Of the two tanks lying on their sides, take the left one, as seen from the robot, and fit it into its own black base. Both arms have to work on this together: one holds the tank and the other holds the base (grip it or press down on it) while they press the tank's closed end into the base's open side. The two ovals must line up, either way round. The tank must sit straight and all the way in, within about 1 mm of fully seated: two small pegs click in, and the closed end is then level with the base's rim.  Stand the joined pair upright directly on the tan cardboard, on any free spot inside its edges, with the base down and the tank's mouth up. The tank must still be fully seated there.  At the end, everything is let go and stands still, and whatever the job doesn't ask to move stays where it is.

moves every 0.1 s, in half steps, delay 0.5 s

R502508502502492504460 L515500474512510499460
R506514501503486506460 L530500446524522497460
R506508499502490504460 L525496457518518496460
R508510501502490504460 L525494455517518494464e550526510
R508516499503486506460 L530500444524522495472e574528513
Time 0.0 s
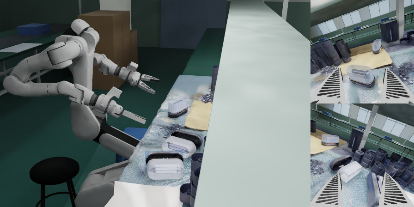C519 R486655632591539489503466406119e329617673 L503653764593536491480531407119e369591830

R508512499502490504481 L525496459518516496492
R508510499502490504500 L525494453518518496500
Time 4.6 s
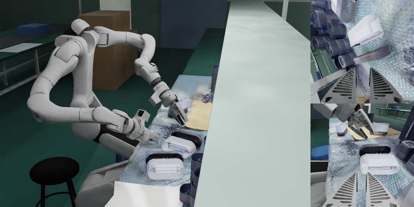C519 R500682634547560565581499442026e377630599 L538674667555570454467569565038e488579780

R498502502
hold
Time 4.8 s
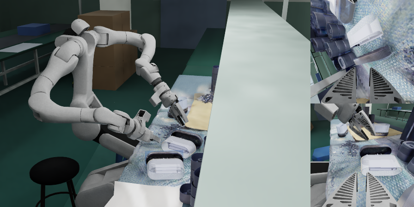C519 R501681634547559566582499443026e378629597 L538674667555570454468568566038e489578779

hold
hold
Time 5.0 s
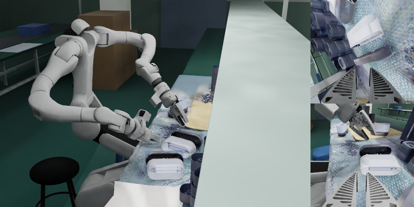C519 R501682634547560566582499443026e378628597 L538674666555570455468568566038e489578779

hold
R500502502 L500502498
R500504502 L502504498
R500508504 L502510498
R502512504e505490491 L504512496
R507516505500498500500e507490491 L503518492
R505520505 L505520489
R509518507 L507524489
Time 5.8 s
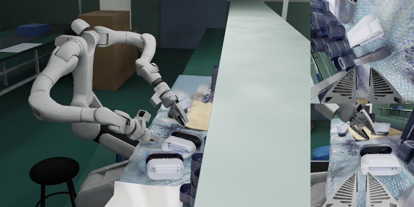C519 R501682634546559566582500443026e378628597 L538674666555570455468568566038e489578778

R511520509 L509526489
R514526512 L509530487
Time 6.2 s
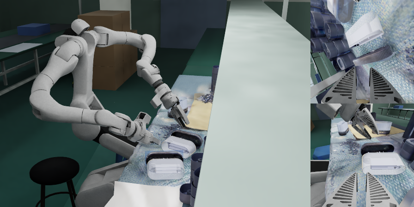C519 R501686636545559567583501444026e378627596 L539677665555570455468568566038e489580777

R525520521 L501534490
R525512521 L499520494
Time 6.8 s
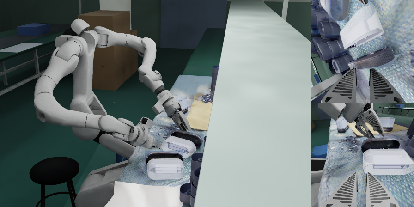C519 R504694642545559567583501444026e381631598 L542685663555570455468568566038e489585773

R509502509 L494506501
R509502509 L494506501
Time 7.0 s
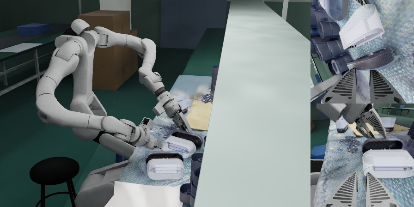C519 R505695644545559567583500444026e383632598 L542686662555570455468568566039e489585773

R509502507 L496506500
R509502507 L496506500
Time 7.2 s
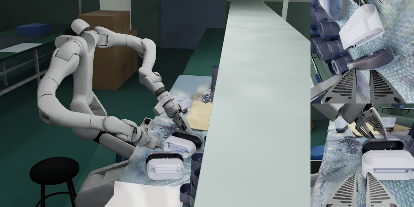C519 R506696645545559567583500444026e384632599 L542686662555570455468568566039e489585773

R509502509 L496506500
R509502507 L496506500
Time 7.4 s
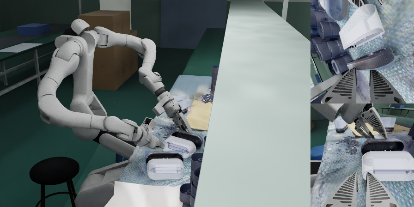C519 R507696646545559567583500444026e384633599 L542686662555570455468568566039e489585773

R506502503 L496506500
L496506500
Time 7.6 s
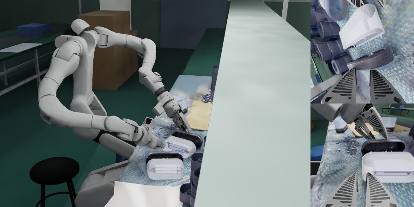C519 R508696647545559567583500444026e385633599 L542686662555570455468568566040e489585773

L496506500
L496506500
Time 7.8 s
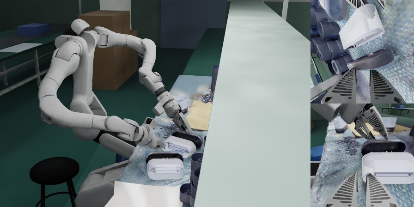C519 R508696647545559567583500444026e385633599 L542686662555570455468568566040e489586773

L496506500
L496506500
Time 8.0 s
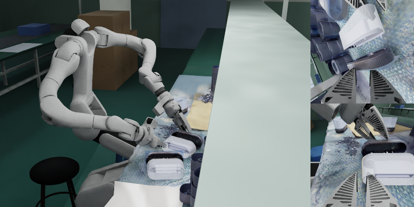C519 R509696648545559567583500444026e386634599 L542686662555570455468568566040e489586773

L496506500
L496506500
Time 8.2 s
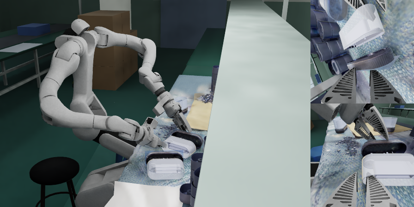C519 R509696648545559567583500444026e386634600 L542686662555570455468568566040e489586773

L496506500
L496506500
L496506500
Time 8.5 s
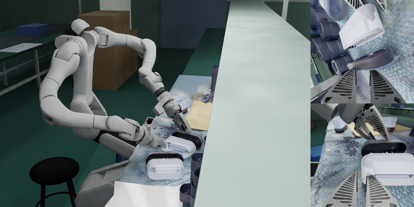C519 R509696648545559566583500444026e386634600 L542686662555570455468568566040e489586773

L496506500
L496506500
R500500500500500500474 L496506500
R500500500500500500474 L496506500
R500500500500500500491 L494506501
R498500500500500500492 L494506501
R498500500500500500492 L496506500
R504490504498496500492 L496506500
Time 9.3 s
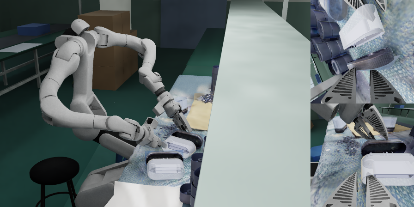C519 R509696648546559566583500444009e386634600 L542686662555570455468568566040e489586773

R511480507498494498492 L494506501
R515482508498494498492 L494506501
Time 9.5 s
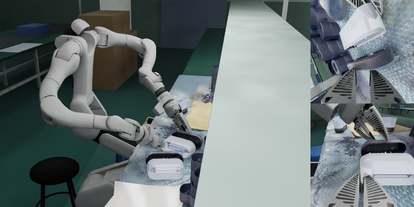C519 R509696648546559566583500444009e386634600 L542686662555570455468568566040e489586773

R513490509498494498492 L496506500
R511494507 L496506500
R512492503498496498492 L494506501
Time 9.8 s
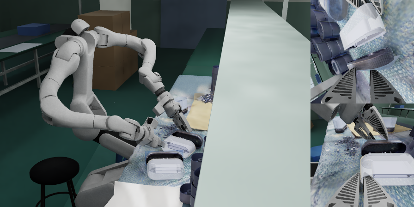C519 R509696648545560566583500444009e387634599 L542686662555570455468568566040e489586773

R511494505 L494506501
R512494503498496498492 L496506500
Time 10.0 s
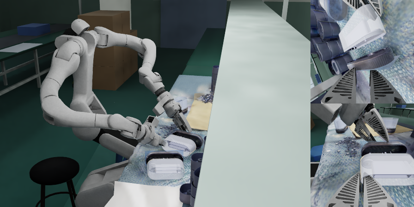C519 R510695649544560567584499446009e388634599 L542686662555570455468568566040e489586773

R506496501 L496506502
R506496499 L494506501
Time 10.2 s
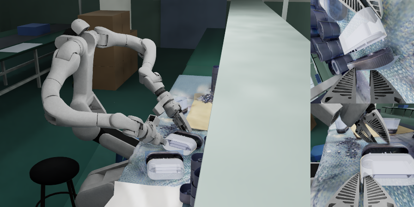C519 R512694650543560567585498447009e390634599 L542686662555570455468568566040e489586773

R502496500 L494506501
L496506500
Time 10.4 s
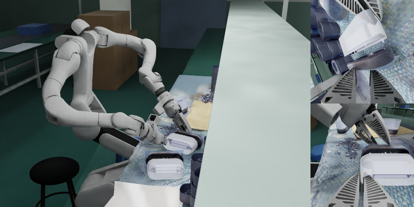C519 R512694651542560568586498448009e391634599 L542686662555570455468568566040e489586773

L496506500
L494506501
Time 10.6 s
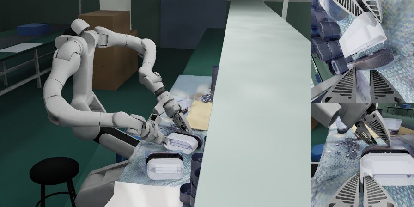C519 R513694651542561568586498449009e392634599 L542686662555570455468568566040e489586773

L494506501
L496506502
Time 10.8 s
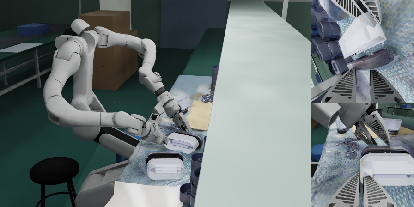C519 R513693651542561568586497450008e393634599 L542686662555570454468568566040e489586773

L496506502
L494506501
L494506501
L496506500
L496506500
R508504501498500502492 L494506501
R515508504496500504492 L494506503
R515508508 L496506502
R513504509 L496506500
R507504511 L494506501
R507502511 L494506501
R508502513500498500492 L494506501
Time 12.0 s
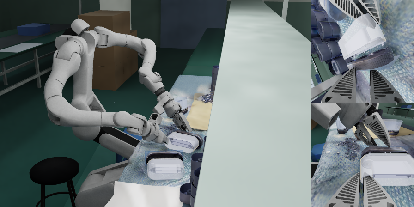C519 R514694652541562567587498450008e394634599 L542686662555570454468568566040e489586773

R505502511500496500492 L496506500
R505500511500494500492 L496506500
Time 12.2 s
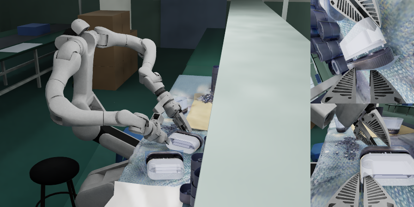C519 R515694652540563567586498450008e396634599 L542686662555570454468568566040e489586773

R505502511500494500492 L494506501
R503502512 L492506501
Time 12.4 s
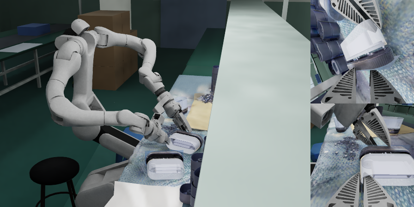C519 R516694653540563567586498450008e396635599 L542686662555570454468568566040e489586773

R501502508 L492506499
R499502506 L492506499
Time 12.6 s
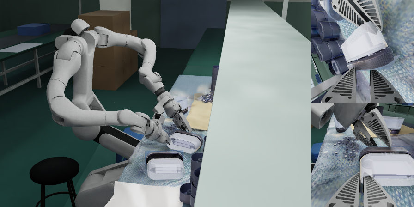C519 R517695654540563567587498450008e397635600 L542686662555570454468568566040e489586773

R499502506 L492506499
R499502506 L492506499
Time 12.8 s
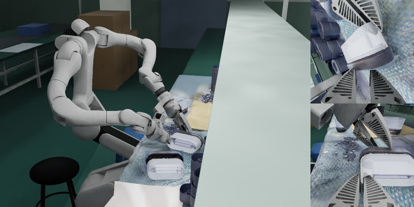C519 R517695654539563567588497452008e399635600 L543686663556570455468568566040e489586773

R499502506 L492506499
R498502504 L492506499
